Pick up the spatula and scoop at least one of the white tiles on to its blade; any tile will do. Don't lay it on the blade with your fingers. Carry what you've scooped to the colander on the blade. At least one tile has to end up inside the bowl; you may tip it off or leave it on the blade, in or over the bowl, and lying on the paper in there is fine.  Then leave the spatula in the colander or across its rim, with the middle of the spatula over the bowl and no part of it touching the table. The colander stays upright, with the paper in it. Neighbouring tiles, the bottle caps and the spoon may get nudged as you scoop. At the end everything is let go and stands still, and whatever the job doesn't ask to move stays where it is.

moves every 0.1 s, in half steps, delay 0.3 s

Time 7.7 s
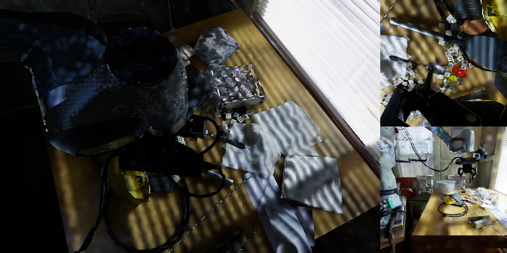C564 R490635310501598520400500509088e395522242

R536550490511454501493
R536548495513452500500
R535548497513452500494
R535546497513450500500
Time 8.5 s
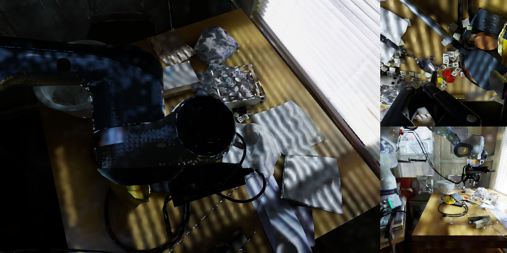C564 R497647306489595531406500466076e407529243

R538548498513452502495
R539550497513452500500
R539550497513452500495
R540550495512450499500
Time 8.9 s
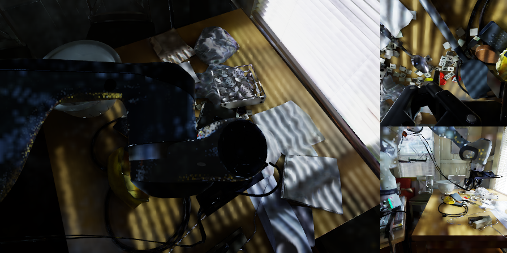C564 R501653305480592533418502443071e415535243

R538548494509454500494
R536544495507458499500
R532540493505464498500
R524530496501474498500
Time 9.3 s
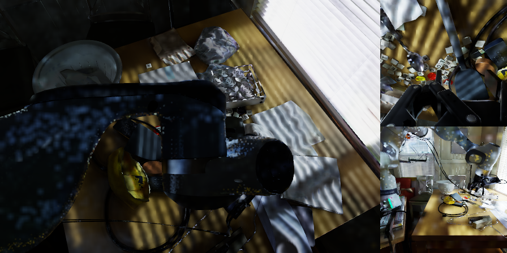C564 R504659304471589535434508426065e424544243

R520526494499478497500
R517522493498480499500
R517522493498480499500
R518524491498480499500
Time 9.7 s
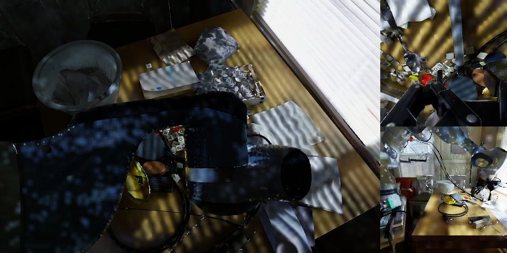C564 R508664304466587534446512416062e430552243

R518526491499480497500
R515524492497482496500
R512520493496488498500
R507514495495492497500
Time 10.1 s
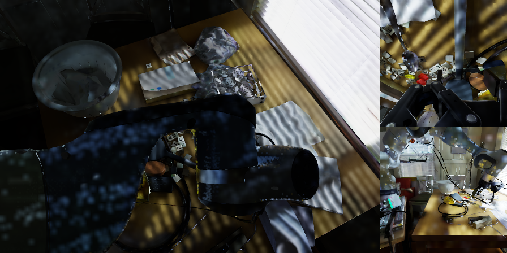C564 R509665303463587533453513413062e432556243

R505510494495494497500
R503508493494496499500
R503506493492496498500
R503506495494498499500
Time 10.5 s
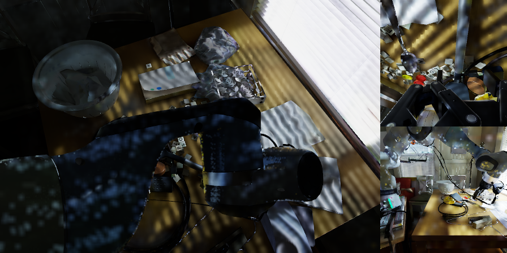C564 R510667303461586533458515410062e434559243

R501506498
R500504500
hold
hold
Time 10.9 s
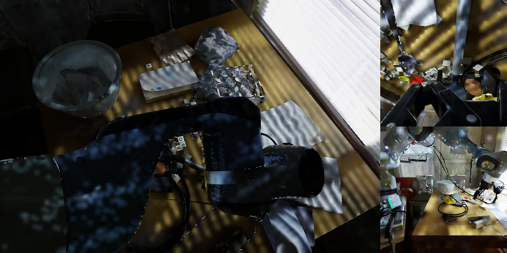C564 R511668302461587530461514409062e434560243

hold
hold
hold
hold
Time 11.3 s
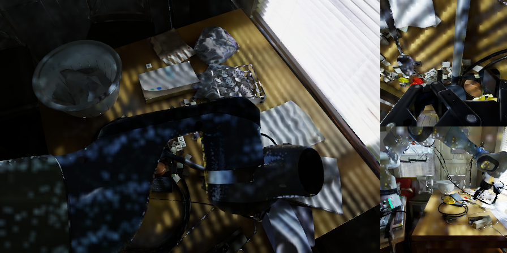C564 R511668302461587530460513409062e434561243

hold
hold
R488526507500500500489
R480550515500500500489
R473564520501500498492
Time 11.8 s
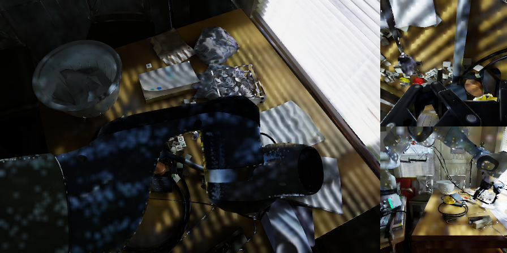C564 R511668302461587530460513409062e434561243

R474570523
R476562522
R481548517
R488530512
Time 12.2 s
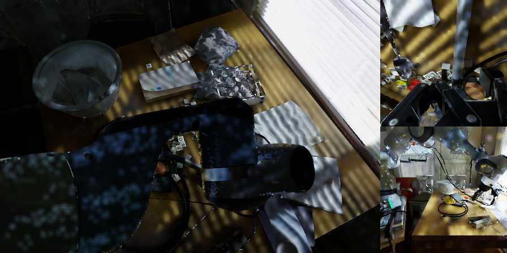C564 R508674304460587529460512409051e435562244

R491522509
R491518509e503496488
R491520509e504498487
R491522509
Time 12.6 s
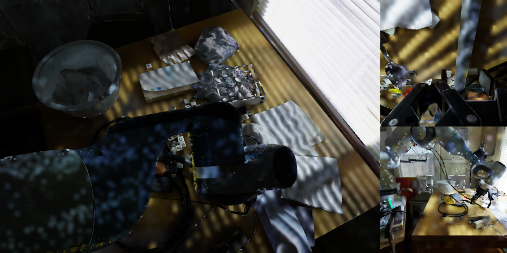C564 R505681306460587528460511409052e435564246

R493522505
R493522505
R494520504
R494514504
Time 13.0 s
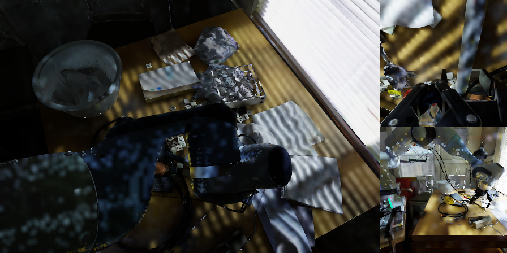C564 R504683308460587528461512409052e436565245

R497508501
R499506502
R500504500
hold
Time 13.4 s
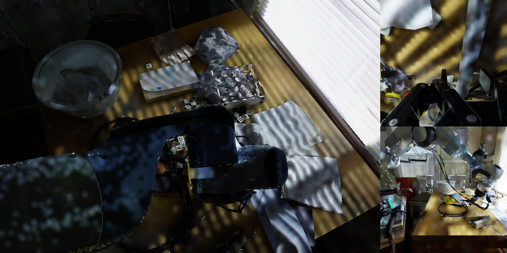C564 R503685308460587529461512409052e436566246

hold
R496500498
R496496498
R496494498
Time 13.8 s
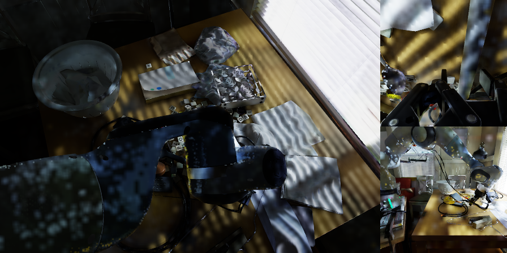C564 R504686308461587529460513409052e436566245

R496492498
R497494496
R499496497
hold
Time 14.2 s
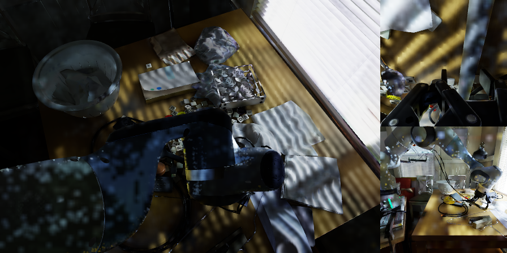C564 R503687308462587530460513410052e436566245

hold
hold
hold
hold
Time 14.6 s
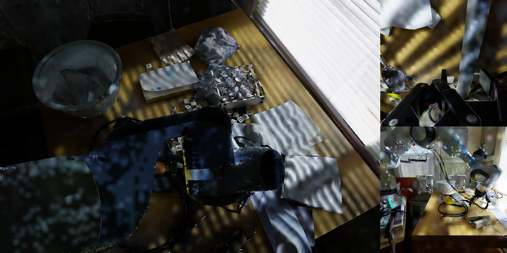C564 R503686308462587530460513409052e436565245

hold
R502500501500500500460
R502500501500500500460
R502500501500500500460
R502500501500500500461
R502500501500500500472
R502500501500500500481
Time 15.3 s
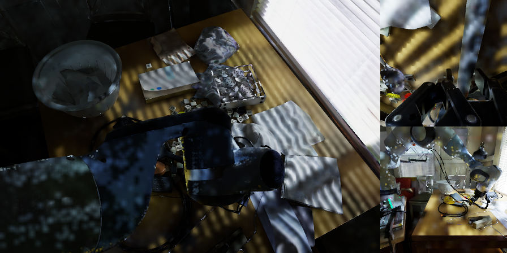C564 R503686308462587530460513409034e436565245

R502500501500500500481
R502500501500500500481
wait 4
R502486501
R502472501
R504440500
R505410498498500499490
R523402489490504493490
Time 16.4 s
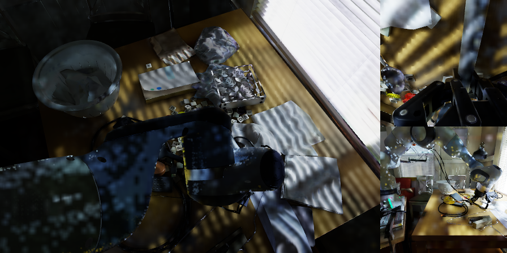C564 R503685308462587530460514409019e435564245

R540404481485508486490
R558424472478514481490
R565442471475516477490
R557464478479514479490
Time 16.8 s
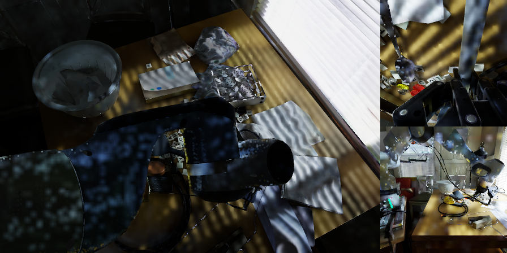C564 R507676308466589530460515409019e434560244

R562472481478514476490
R571472481477516474490
R563474484480514477490
R569468482478516476490
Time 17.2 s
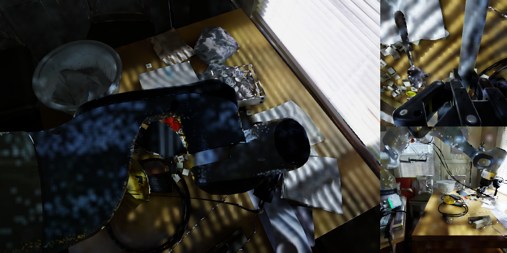C564 R516667305476594523457512410019e431555245

R573466482479516474490
R568470484482516478490
R562474485482514478490
R557482487484514479490
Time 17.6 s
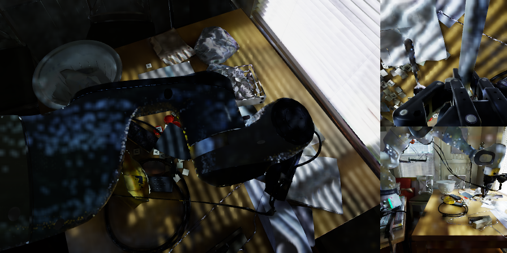C564 R527662301491599514454508412019e429555248

R554488490485512480490
R546494493488510483490
R541502493488508483490
R537508493488508483490
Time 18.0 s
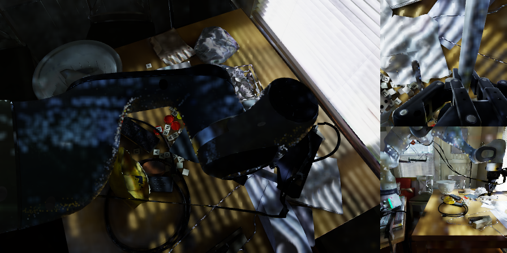C564 R536658298502600505450506413019e428555250

R534512494488508483490
R529512496490508484490
R527512495490506484490e501508507
R525512494490506484490
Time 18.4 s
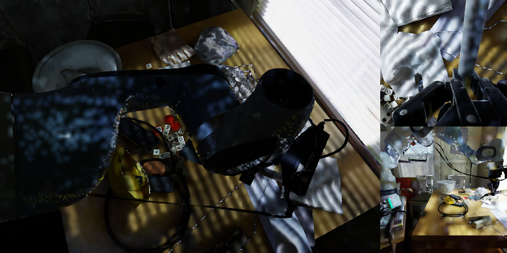C564 R541656296510599500449505414019e428555252

R519512493493506488490
R510510498497506492490
R504510500500506496490
R502508501500506496490
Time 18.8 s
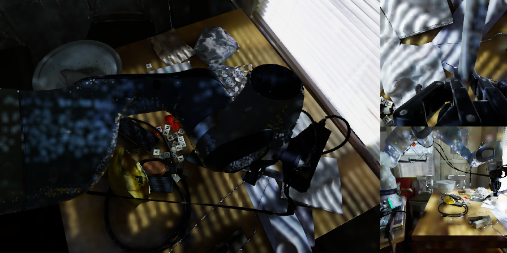C564 R545657295518598494449504414019e428556253

R500508500
R500508500
R499508502
R497506501
